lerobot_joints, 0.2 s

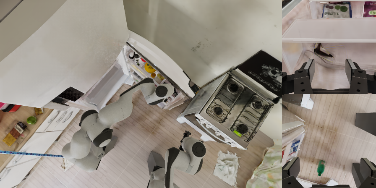R joints 1 -41 1 -153 1 114 46, 337 -293 315, 3 1 -100, -100 0 -3, 85. L joints -9 35 -28 -89 23 146 113, 675 -119 243, 36 -26 -90, 41 91 -10, 44. Camera 339 8 1475, 17 7 -98, 36 -93 0
{"right_j1.pos": 1.1, "right_j2.pos": -41.1, "right_j3.pos": 0.5, "right_j4.pos": -152.8, "right_j5.pos": 1.1, "right_j6.pos": 113.5, "right_j7.pos": 45.8, "right_grip.pos": 100, "left_j1.pos": -8.5, "left_j2.pos": 35.4, "left_j3.pos": -28.2, "left_j4.pos": -89.2, "left_j5.pos": 23.1, "left_j6.pos": 145.8, "left_j7.pos": 113.2, "left_grip.pos": 52}

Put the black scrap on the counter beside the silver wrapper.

{"right_j1.pos": 1.1, "right_j2.pos": -41.1, "right_j3.pos": 0.5, "right_j4.pos": -152.8, "right_j5.pos": 1.1, "right_j6.pos": 113.5, "right_j7.pos": 45.8, "right_grip.pos": 100, "left_j1.pos": -9.0, "left_j2.pos": 36.9, "left_j3.pos": -27.4, "left_j4.pos": -90.2, "left_j5.pos": 21.6, "left_j6.pos": 151.9, "left_j7.pos": 108.4, "left_grip.pos": 52}
